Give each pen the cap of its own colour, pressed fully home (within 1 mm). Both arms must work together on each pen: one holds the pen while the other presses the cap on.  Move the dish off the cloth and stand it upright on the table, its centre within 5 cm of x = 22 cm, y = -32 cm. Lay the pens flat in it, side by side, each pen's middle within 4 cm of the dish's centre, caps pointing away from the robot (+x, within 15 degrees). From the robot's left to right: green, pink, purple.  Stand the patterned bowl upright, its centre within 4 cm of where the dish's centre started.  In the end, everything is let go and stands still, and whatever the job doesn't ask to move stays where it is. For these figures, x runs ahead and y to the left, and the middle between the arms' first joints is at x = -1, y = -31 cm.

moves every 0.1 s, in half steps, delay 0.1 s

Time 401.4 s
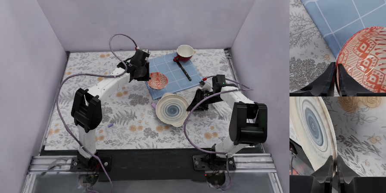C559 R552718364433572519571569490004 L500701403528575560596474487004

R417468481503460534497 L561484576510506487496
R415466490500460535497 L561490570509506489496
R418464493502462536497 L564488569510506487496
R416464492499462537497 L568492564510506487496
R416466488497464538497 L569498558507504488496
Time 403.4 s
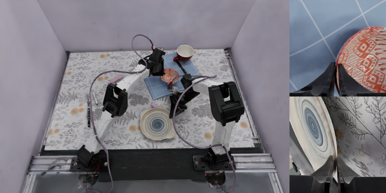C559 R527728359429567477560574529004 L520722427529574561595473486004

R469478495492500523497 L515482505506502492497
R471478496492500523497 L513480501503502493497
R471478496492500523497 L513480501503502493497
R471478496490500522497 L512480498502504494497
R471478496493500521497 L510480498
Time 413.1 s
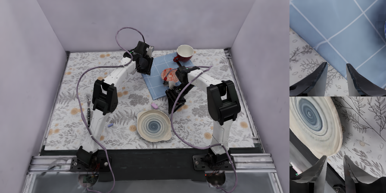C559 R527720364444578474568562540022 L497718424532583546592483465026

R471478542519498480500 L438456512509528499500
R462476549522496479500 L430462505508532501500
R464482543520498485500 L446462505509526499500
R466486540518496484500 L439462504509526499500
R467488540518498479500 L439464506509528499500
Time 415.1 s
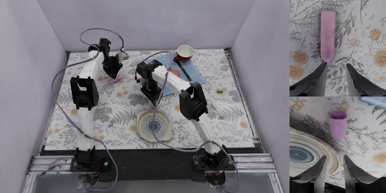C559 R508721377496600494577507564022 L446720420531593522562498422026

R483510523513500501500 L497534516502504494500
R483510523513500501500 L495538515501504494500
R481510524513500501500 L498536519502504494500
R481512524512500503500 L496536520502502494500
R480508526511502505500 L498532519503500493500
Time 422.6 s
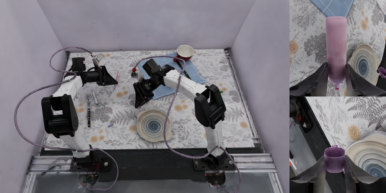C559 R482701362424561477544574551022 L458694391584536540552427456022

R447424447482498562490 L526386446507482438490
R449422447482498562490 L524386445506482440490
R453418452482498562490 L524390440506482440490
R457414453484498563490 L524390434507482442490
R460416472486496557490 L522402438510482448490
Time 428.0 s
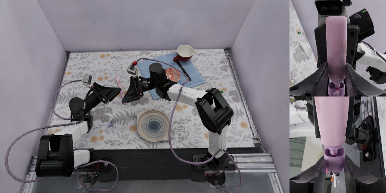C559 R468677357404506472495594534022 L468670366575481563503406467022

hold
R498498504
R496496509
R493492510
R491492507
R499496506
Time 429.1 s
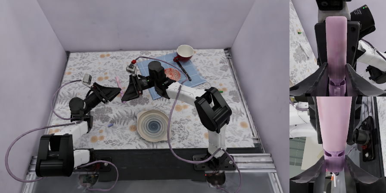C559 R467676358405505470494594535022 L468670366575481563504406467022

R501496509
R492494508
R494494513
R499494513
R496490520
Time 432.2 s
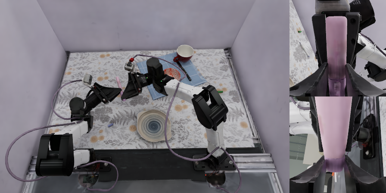C559 R466676360406505466493594534022 L468670366576481563504406467022

R498496506502510501490 L496496505
R498496506502506501490 L496498505
R498498506 L495498507
R498496506 L496498505
R498496504 L496498505
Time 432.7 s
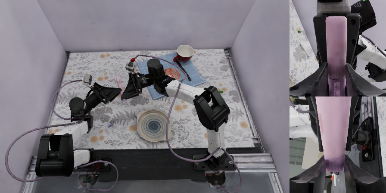C559 R466676360405506469495594534022 L468670366576481563504406467022

R498496504 L496498505
R498496504 L496498505
L497498503
L497498503
hold
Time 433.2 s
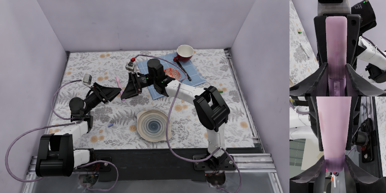C559 R466676361405506470495594535022 L468670366575481563504406467022

hold
L499498502500498500514
L499498502500498500514
L499498502500498500514
R506498485498492499490 L497500507
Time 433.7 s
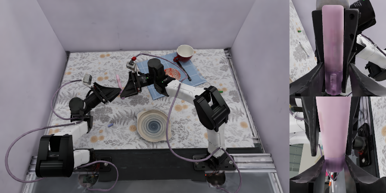C559 R466675364403506476496593537022 L468670365576481562504406467034

R504502476496486498490 L496500509
R504500476496486498490 L496500509
R504500476496486498490 L496500509
R506500481496488498490 L491502505
R508500486496490498490 L486504498
R527506479505486498490 L475508492497496501500
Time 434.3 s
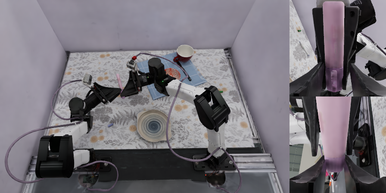C559 R466675363403506474496593536022 L468670365576481562504406467035

R544508473512480498490 L470510483496496505500
R553518449523474497490 L461516485492496514500
R552530429529468497490 L460524487485498520500
R541538424526470496490 L468530493482500521500
R539558414527466494490 L468538504479500524500
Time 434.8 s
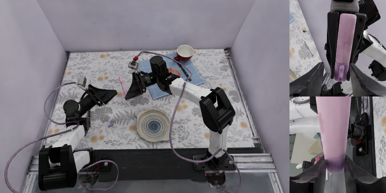C559 R472673358406509466492589546022 L462670363574486566509405469035

R539576410525462491490 L465536511479500528500
R530570419519466491490 L471526511485500524500
R531564418523462492490 L468528513484500526500
R536556422528460497490 L468536514484502528500
R543562425534454497490 L459538519479500533500
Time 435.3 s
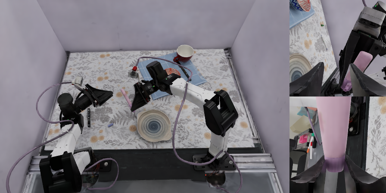C559 R477681348413520454488580559022 L456676364573503568522404481035

R547578427533452495490 L457542525479498534500
R552594440531452489490 L458550521476500535500
R556604450530454485490 L458554521474498535500
R559598464530452485490 L455554524474496535500
R558588473532452486490 L454552526476496535500
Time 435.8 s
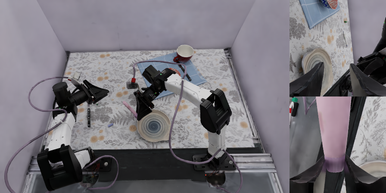C559 R482688340426535442472562573022 L449682370569525568540408493035

R555578484532450487490 L453550528478496536500
R553574488530452487490 L452548530477494538500
R551570494530452487490 L451546529479494539500
R547566496530452485490 L450542531479494539500
R546562498530452485490 L452542530480496537500
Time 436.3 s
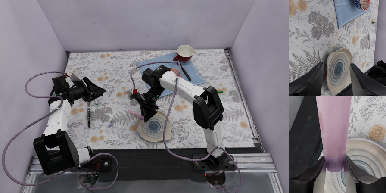C559 R489698341442554439455542579022 L442690375560548564557418508035

R541560500529452484490 L453542532478496536500
R541558500527452483490 L454542530478496536500
R540558504528452481490 L458540532478498536500
R538556503528452481490 L459540530478498536500
R538554503528452481490 L456540531477496538500
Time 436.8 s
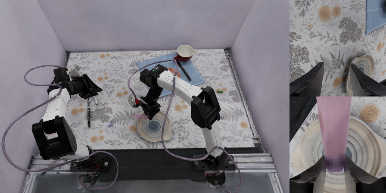C559 R493703345459571443438523575022 L435698381546567558571433521035

R536552502528454481490 L456542531477496538500
R535550504529454482490 L456542531477496538500
R533550505531454483490 L454540530478496536500
R533548503531454483490 L454542530478496536500
R531542505533454484490 L454542530478496536500
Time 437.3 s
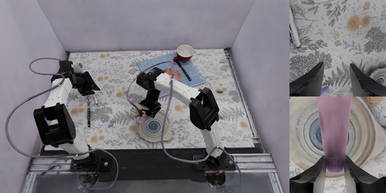C559 R497710348476586454422511562022 L428706387529582549582452531035

R530534506536454487490 L457542529477496538500
R527530507537454490490 L458542527477496538500
R527532507538454488490 L456542527477496538500
R523532508536454487490 L457544523478496536500
R519534506533458488490 L461544520479496534500
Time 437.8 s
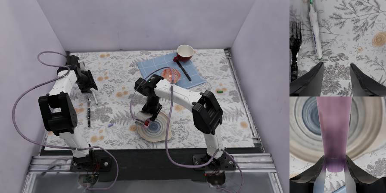C559 R500714350489596473410502543022 L422714393510592538589474539035

R519530502524464489490 L468536513482498527500
R518530499523468488490 L474530510483498523500
R516526498520470489490 L479524508487498520500
R516528494518472488490 L482520507489498519500
R515526491516476489490 L486520507488498517500
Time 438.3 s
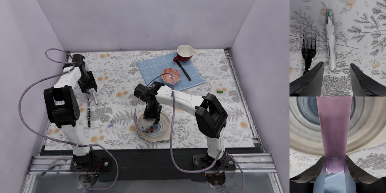C559 R501717352495599489403498526022 L418721395497596529590490542035

R515528491514478488490 L489520506490498513500
R516532489511480490490 L489520506493498510500
R514534487511480490490 L490522502494498508500
R515532485507484488490 L492516503495498507500
R514526487505488489490 L494516504496498505500
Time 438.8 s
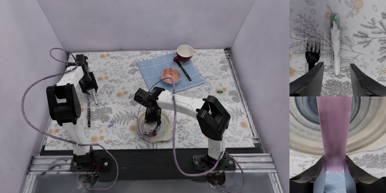C559 R502720352496600499401496516022 L417724395491596526591497542035

R513520486500490489490 L496516505496498505500
R518520484498492490490 L496512505
R519520480496494489490 L496510505
R520520478496494489490 L496510505
R517516481496496489490 L496508505
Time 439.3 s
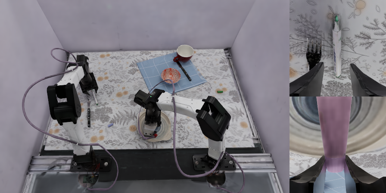C559 R501721353497600502401497513022 L417725395490597524591499542035

R511510485497496492490 L498502506
R508504492 L499496506
R509504495 L499492506
R508504497 L500494504
R505504498
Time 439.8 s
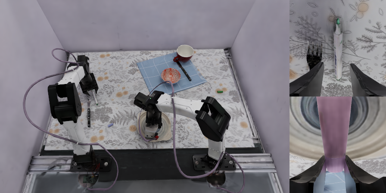C559 R503723351500600501401500511022 L416726395489597523591500543035

R505504498
R503504499
hold
hold
hold
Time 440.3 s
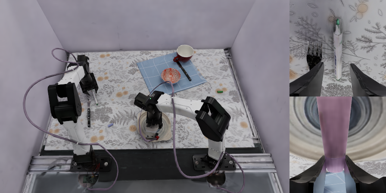C559 R503723350501600500401501511022 L416726395489597523590500543035

R500512500
R501522498501500503490
R501522498
R495524502
R486516507504500506490
R485516509504500506490
R488516508504500506490
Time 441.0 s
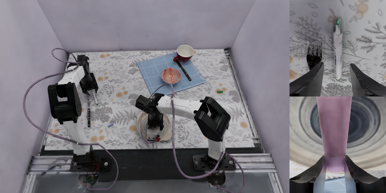C559 R505727349502600499401502511022 L416726395489597523590500543035

R489520506
R489522506
R489522506
R488518508
R491516507
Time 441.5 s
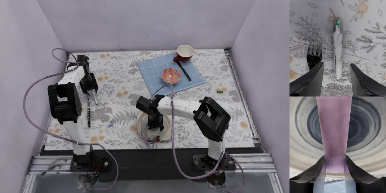C559 R505729349500600500401500511022 L416726395489597523590500543035

R491512505
R491514505
R494514504
R494514504
R495512502
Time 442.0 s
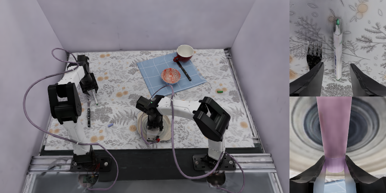C559 R504730350499600501401499511022 L416726395489597523590500543035

R497508501
R497502501
hold
hold
hold
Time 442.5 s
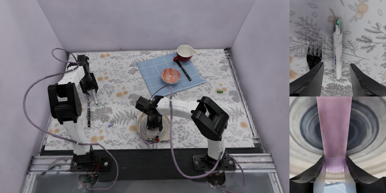C559 R504731350499600501401499511022 L416726395489597523590500543035

R500498500498500499514
R500498500498500499509
R500498500500500500508
hold
hold
hold
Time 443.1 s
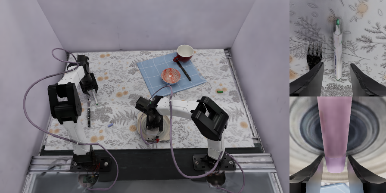C559 R504731350500600501401499511031 L416726395489597523590500543035

hold
R498478499
R498460499
R501436503500504500500
R502418505502508501500
R529418515501518503500
R558424523501528503500
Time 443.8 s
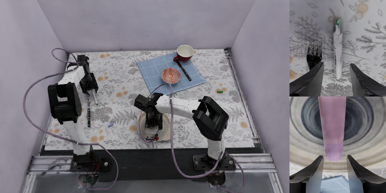C559 R503725350501600500401501511031 L416726395489597523590500543035

R576436526499536502500
R588448538499542502500
R590460539499542502500
R587468535501540503500
R590474534501542503500
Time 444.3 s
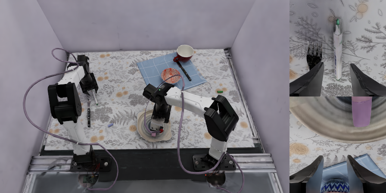C559 R515717357501600500404501529031 L416726395489597523590500543035

R593480531501542503500
R593484531499540502500
R593486531499542502500
R593486531499540502500
R589488530499540502500
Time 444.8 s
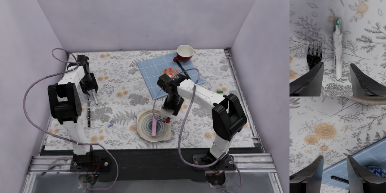C559 R531715367500600500414500550031 L416726395489597523590500543035

R590488528499540502500
R591488531501540503500
R588488529501540503500
R586488533501540503500
R585488535501540503500
